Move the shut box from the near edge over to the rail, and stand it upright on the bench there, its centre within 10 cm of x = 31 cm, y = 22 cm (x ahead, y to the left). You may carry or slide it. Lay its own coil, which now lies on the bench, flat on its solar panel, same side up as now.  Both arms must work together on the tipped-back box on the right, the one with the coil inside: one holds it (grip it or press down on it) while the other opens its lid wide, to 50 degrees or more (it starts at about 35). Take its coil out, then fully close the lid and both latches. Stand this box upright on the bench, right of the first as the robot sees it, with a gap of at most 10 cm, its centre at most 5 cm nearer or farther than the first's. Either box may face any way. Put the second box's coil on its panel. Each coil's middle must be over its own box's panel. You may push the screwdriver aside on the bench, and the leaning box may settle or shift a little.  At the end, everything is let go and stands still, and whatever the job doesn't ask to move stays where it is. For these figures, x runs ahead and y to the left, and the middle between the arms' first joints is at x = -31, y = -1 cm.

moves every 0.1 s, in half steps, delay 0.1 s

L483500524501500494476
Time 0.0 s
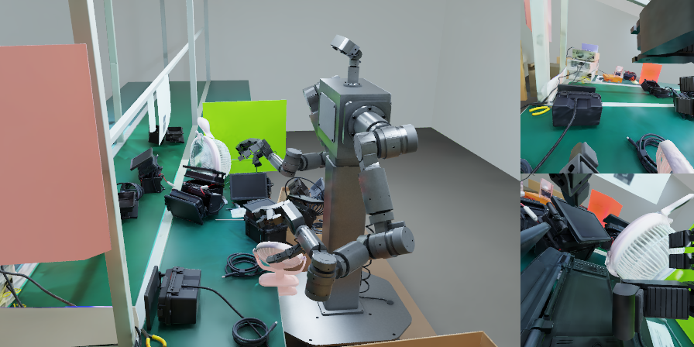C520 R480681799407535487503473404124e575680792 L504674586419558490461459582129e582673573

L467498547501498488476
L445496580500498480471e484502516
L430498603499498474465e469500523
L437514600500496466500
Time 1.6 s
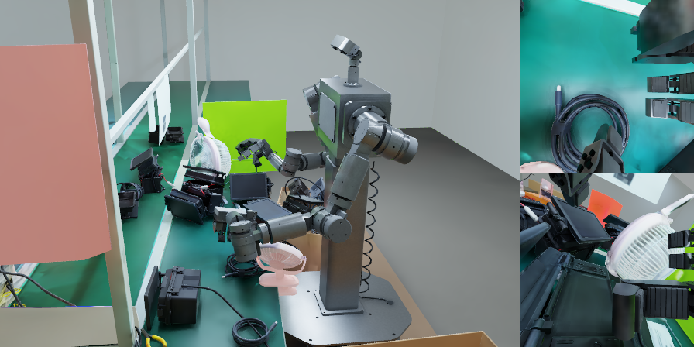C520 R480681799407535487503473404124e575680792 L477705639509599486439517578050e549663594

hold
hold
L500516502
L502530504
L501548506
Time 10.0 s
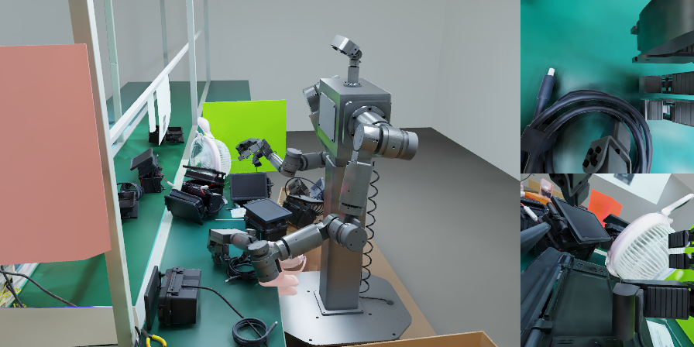C520 R480681799407535487503473404124e575680792 L475721632513599490420517558028e560671598

hold
L500500500500500500483
L500500500500500500483
L500500500500500500496
hold
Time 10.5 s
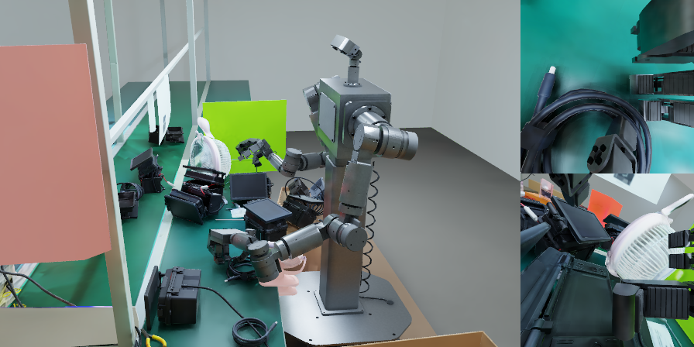C520 R480681799407535487503473404124e575680792 L475721632513599490420517558011e560671598

hold
L500500500500500500506
L500500500500500500505
L500500500500500500505
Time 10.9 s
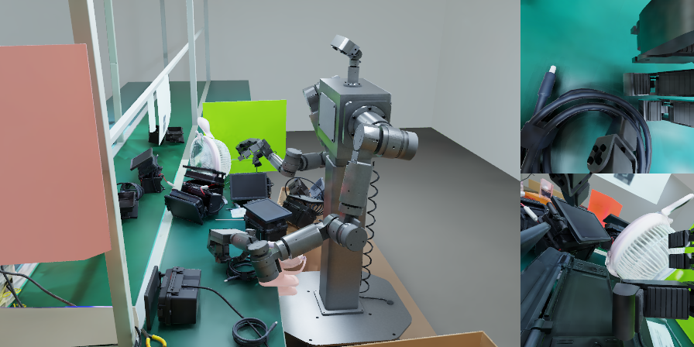C520 R480681799407535487503473404124e575680792 L475721632513599490420517558007e560671598

hold
hold
hold
L487492513
L475486525
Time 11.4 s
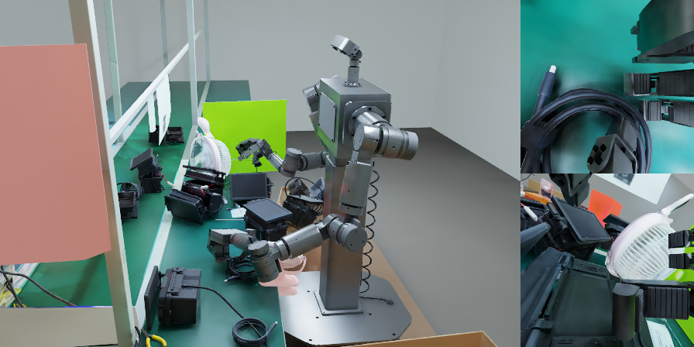C520 R480681799407535487503473404124e575680792 L474721633514598490420517557007e560671598

L468476537500506502500
L463468544500510502500
L462458550500512500500
L464450556500516500500
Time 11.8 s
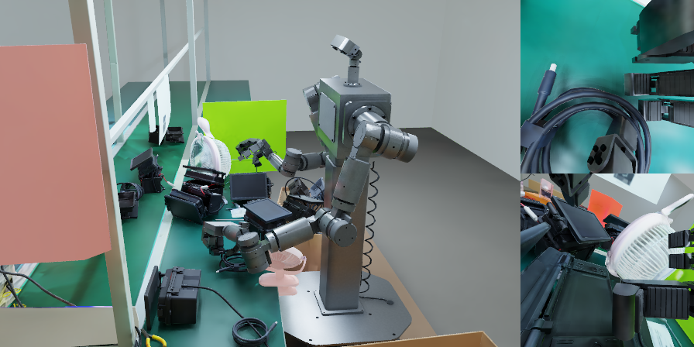C520 R480681799407535487503473404124e575680792 L468716640513599489423517561007e552667601

L476436558500518500500
L487424559500520500500
L500416558500520502500
L508408559500520502500
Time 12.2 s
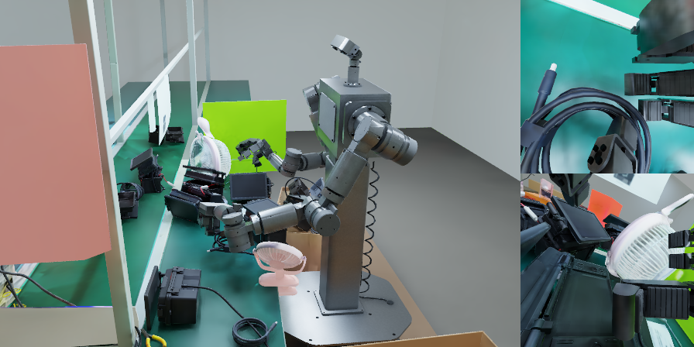C520 R480681799407535487503473404124e575680792 L464703652512598487431518570007e543659604

L513410560500522502500
L515412560500522502500
L529430564500524500500
L541446569500528500500
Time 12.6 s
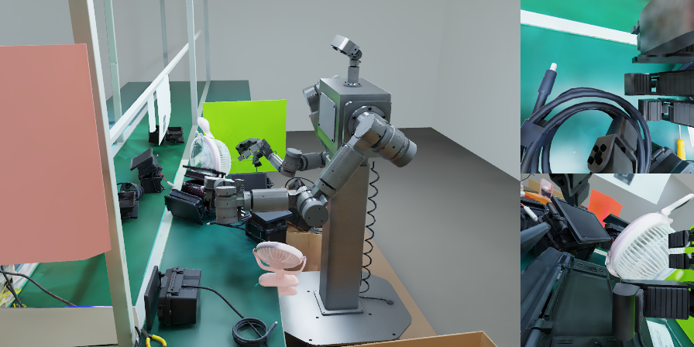C520 R480681799407535487503473404124e575680792 L467685665510598486443517580007e537653609

L556466575500532502500
L568478580502532502500
L572490578502530500500
L574496575500530500500
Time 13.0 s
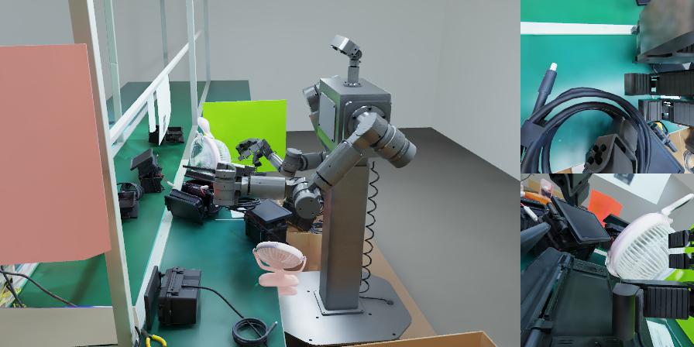C520 R480681799407535487503473404124e575680792 L479678681505599484462517591007e536649616

L575504571500526500505
L575510569500524500500
L561512553500518498500
L544508539500512498500
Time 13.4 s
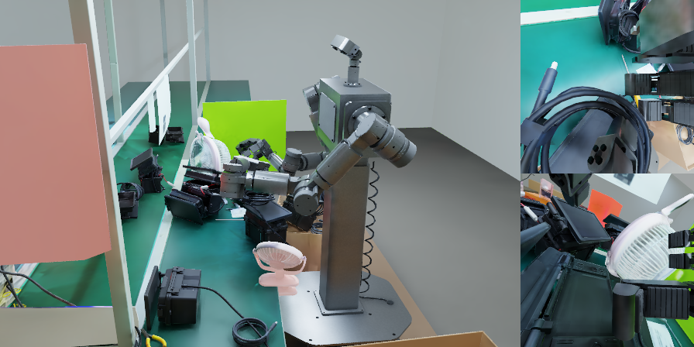C520 R480681799407535487503473404124e575680792 L495679695502599483480517596007e538650623

L522504519500506500500
L508500505
hold
hold
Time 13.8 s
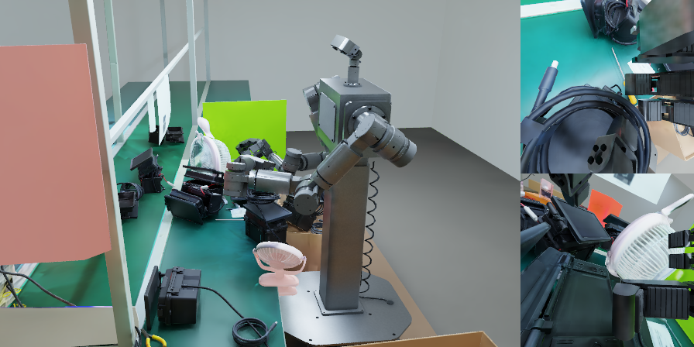C520 R480681799407535487503473404124e575680792 L499680699502599483484517597007e540651625

hold
L500514500
L500526500
L500530500
L500530500
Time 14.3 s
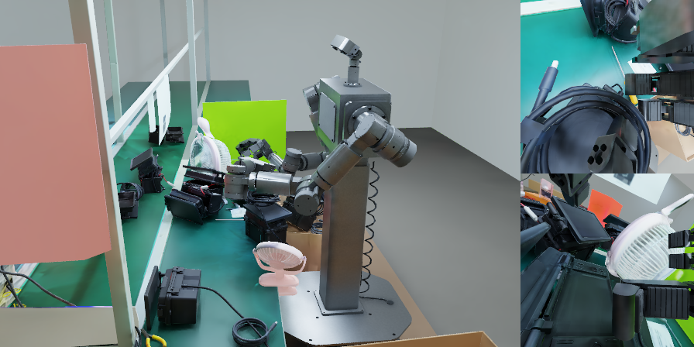C520 R480681799407535487503473404124e575680792 L499683699501599483485517597007e540651625

L500516500500500500526
L500504500500500500526
L500500500500500500510
hold
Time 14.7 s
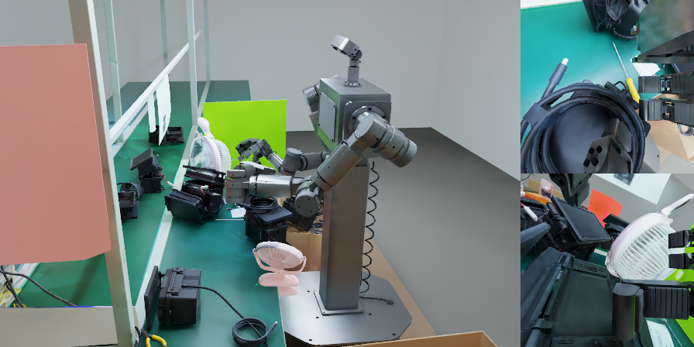C520 R480681799407535487503473404124e575680792 L499687699502599483485517597025e540652625

hold
hold
L500498500500500500519
L500494500500500500519
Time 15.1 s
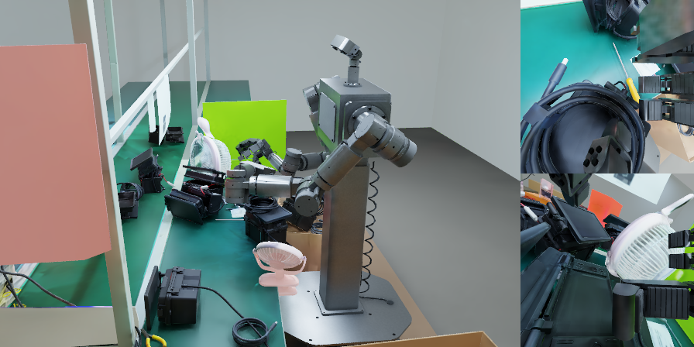C520 R480681799407535487503473404124e575680792 L499686699502599483485517597030e540652625

L500496500500500500510
hold
hold
hold
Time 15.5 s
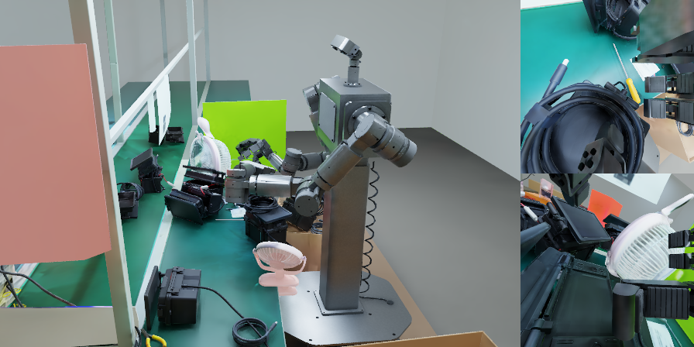C520 R480681799407535487503473404124e575680792 L499686699502599483485517597043e540652625

L500480500
L500460500
L514448502497500510506
L530444503494498517506
L562472507488498535507
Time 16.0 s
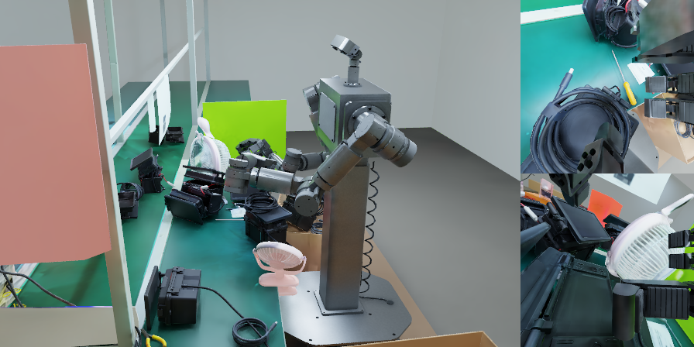C520 R480681799407535487503473404124e575680792 L501677699498598482482518597047e542653625

L583496509485496549505
L593508510484496553508
L590510508482494552506
L574532502482494552508
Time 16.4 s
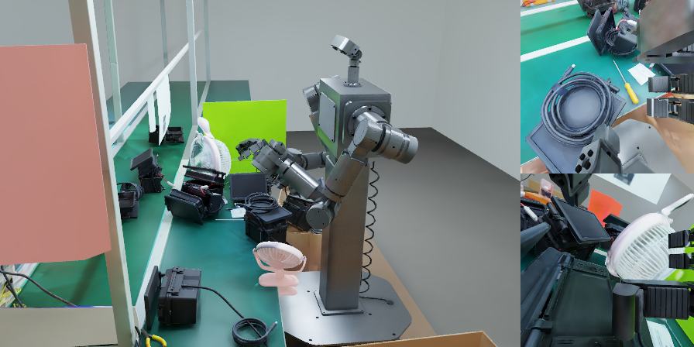C520 R480681799407535487503473404124e575680792 L518675701466589470473521594055e556665622

L559552496482496552507
L538582486482494552510
L522602480482494552508
L511608475483494548510
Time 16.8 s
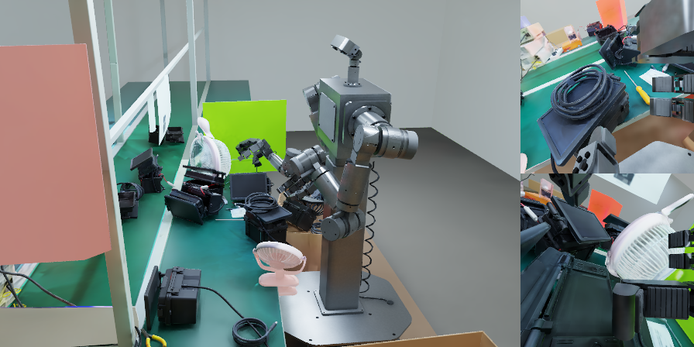C520 R480681799407535487503473404124e575680792 L528688700437565458460519590066e574674613

L505604474483496546508
L490562477489498527500
L480520482497500506500
L483500492
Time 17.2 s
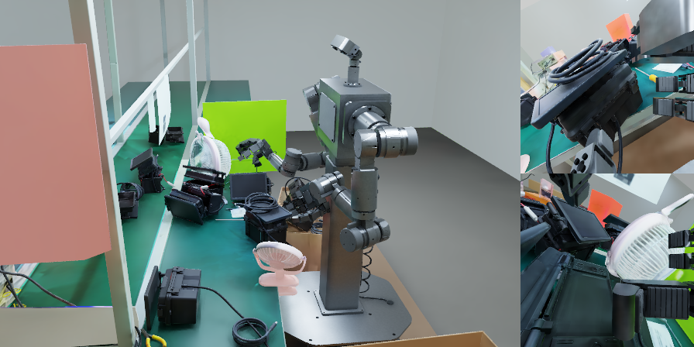C520 R480681799407535487503473404124e575680792 L528705695424543451454518587075e588677603

L494500497
hold
hold
L489500495
L477500487
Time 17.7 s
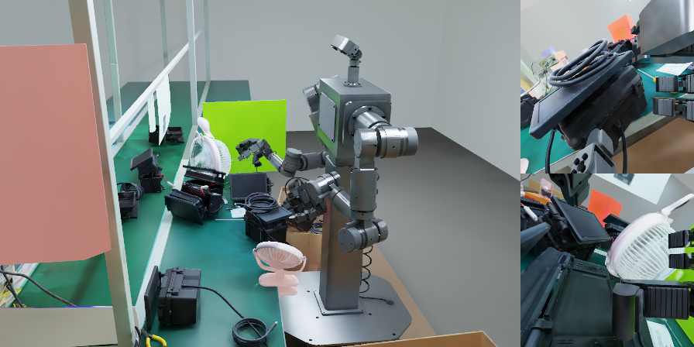C520 R480681799407535487503473404124e575680792 L526704694424543451454517587075e586677602

L471500487500496500500
Re518496482 L471500491500492500500
Re521494478 L471500493500490500500
L471500493500488502500
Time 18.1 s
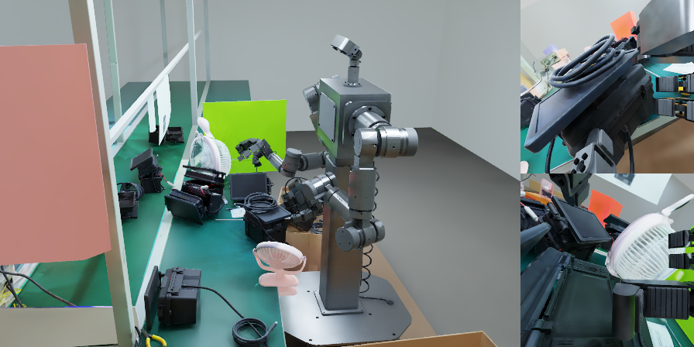C520 R480681799407535487503473404124e577680791 L521705692426544449451517585075e584676602

L473500491500488502500
L475500491500490500500
L475500491500490500500
L475500491500490500500
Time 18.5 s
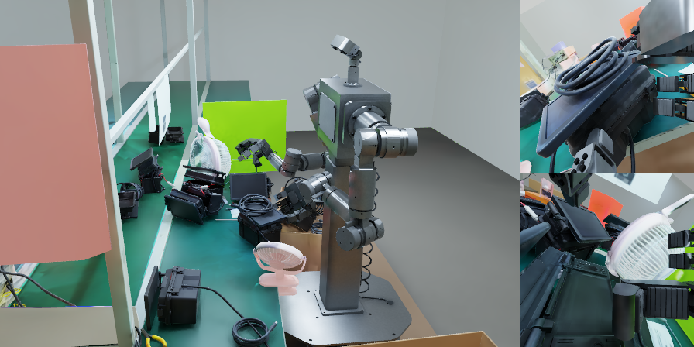C520 R481681799407535487503473404124e577680790 L514704691430543443444516581075e584677605

Re511496487 L473500487500490500500
Re511496487 L471500487500490500500
L464500482500488500500
L458500477500488500500
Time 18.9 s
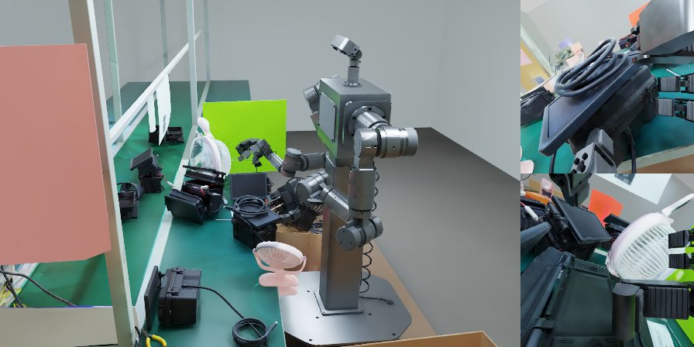C520 R480681799407535487503473404124e579679789 L509704688434543438438516577075e583677607

L458500475500488500500
L459500471500488500500
R483476492508494499500 L461500472500492500500
R467452486518486500500 L463500470500492500500
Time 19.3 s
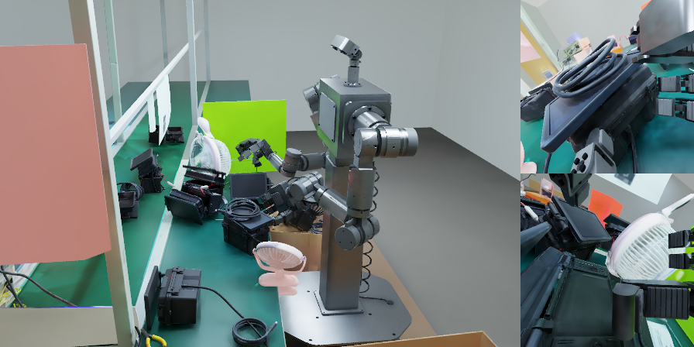C520 R480680799408536487503474403124e578679789 L500704683440543433432516572076e581676608

R446418478528478501500 L463500468500494500500
R429394470536472500500 L463500468500496500500
R426390458542468501496 L464500466
R429398450544466501500 L466500466500496500500
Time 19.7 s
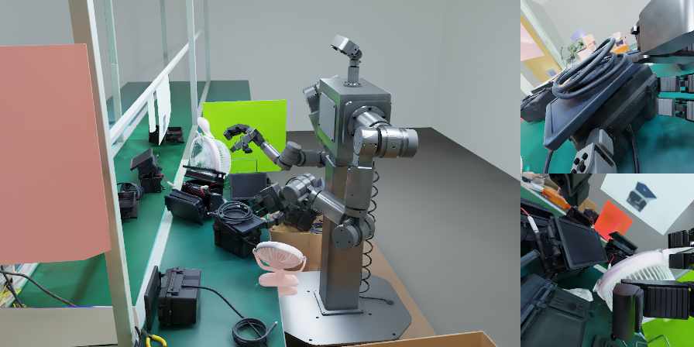C520 R468663794411541481520496402120e573680795 L493704677442544431430516569075e577676605

R432406444542466501500 L464502464
R434412438542466499500 L466502464
R443426431544464499500 L466500464498502500500
R500500500500500500500 L500500500500500500500
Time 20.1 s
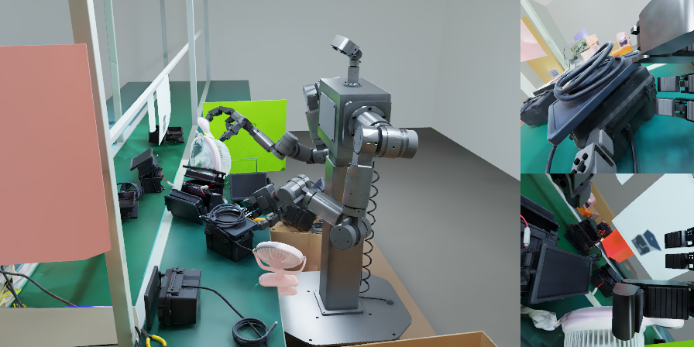C520 R454644782417549474543526414117e563681804 L487704671442543431429516569076e574675602

R500500500500500500500 L500500500500500500500
R490488485512492497500 L505504507
R493488489506494501500 L496502496
L504500504
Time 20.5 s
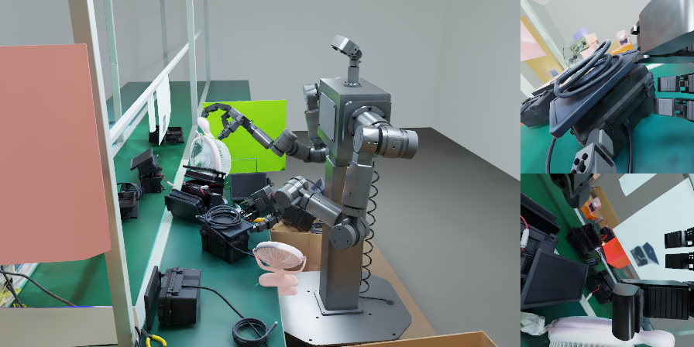C520 R453641780418550473546530417117e561680807 L486704670442543430429516569076e573675601

hold
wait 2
L493502505500496500500
L485504510500494500500
L482502514500492500500
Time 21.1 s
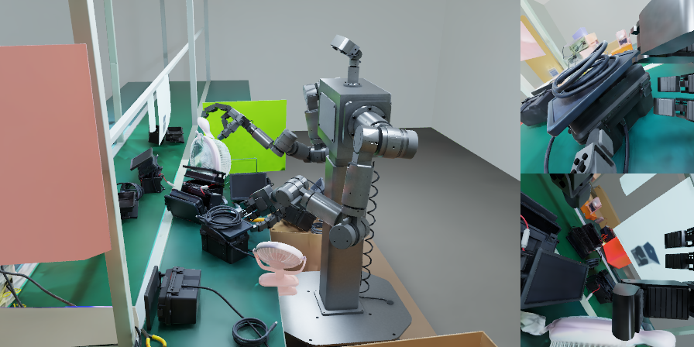C520 R453641779418551473546530416117e561680807 L486704672443543430428517568076e573675603

L482502514500492500500
R505506511494504501500 L480500498
R512514519488510503500 L480500482
R488488483510492501500e496500504 L479500475500502500500
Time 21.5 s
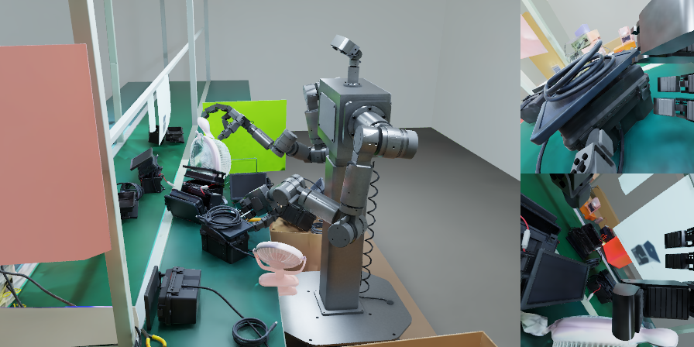C520 R453642780417549473545527415117e561680807 L482705672447543427426517565076e572674607

R462460441534472498500 L479500475
R458456425544466499495 L475500469500504500500
R464464424544466499495 L472498463500506500500
R470476424544466499500 L470500460500508500500
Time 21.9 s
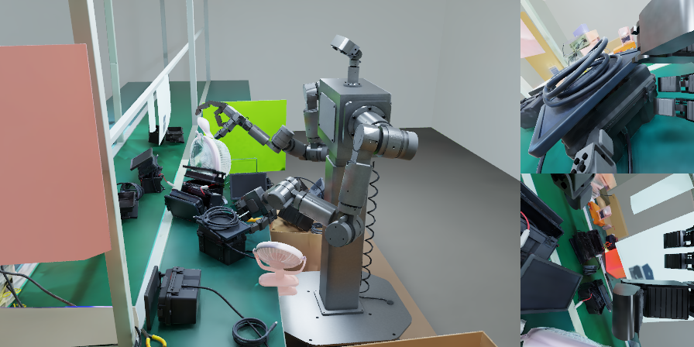C520 R447636769423557471559545433112e555679812 L477705667444544429428517567076e568673601

R474484423542464499500 L470500460500508500500
R484504426544464499496 L468500458498508500500
R494516431544466499500 L470500460500510500500
R499532437544466499500 L470500460500514500500
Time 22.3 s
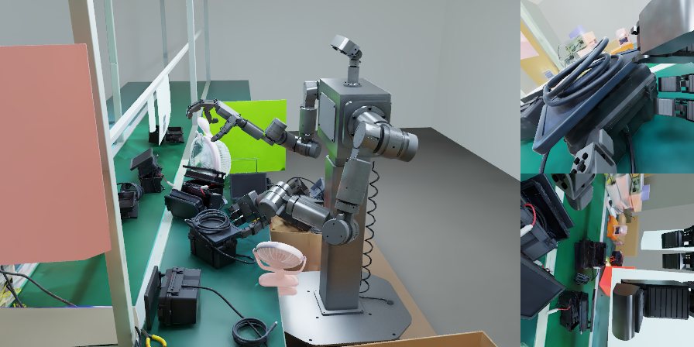C520 R443635753431567473572561467108e544672824 L471705659439543433433517572076e563670592

R503536440544466499500 L470500458500516498500
R507550451544466499500 L468500458500516498500
R513558455545466497500 L468502458500518500500
R520572468546466499495 L470502458502520498500
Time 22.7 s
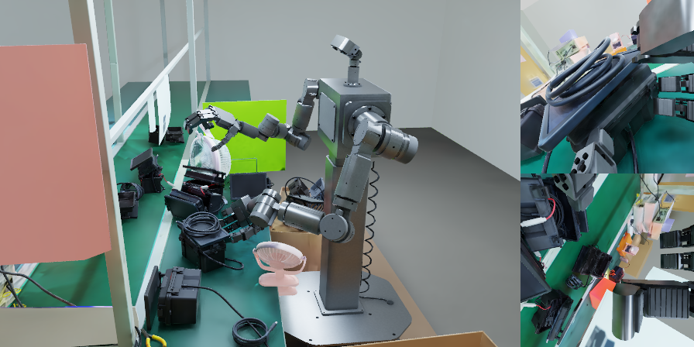C520 R443644742438576480576565506106e534662836 L465705651431543441442517580075e559665584

R525578477544466499495 L468502458500522498500
R528588485546468499500 L466498460500524500500
R527590489544466499500 L466498460500526500500
R500500500500500500500 L500500500500500500500
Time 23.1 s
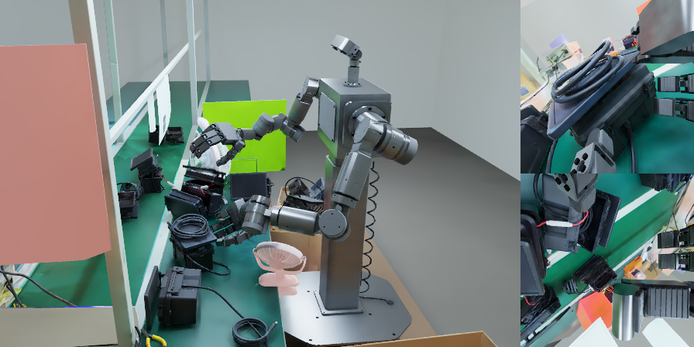C520 R449661736443581491570555546100e528653844 L460705645423542452455517588075e556662580

R500500500500500500500 L500500500500500500500
R508518497508492497500 L482506482498518504500
R504516498508494501500
Re504504498 L502498504
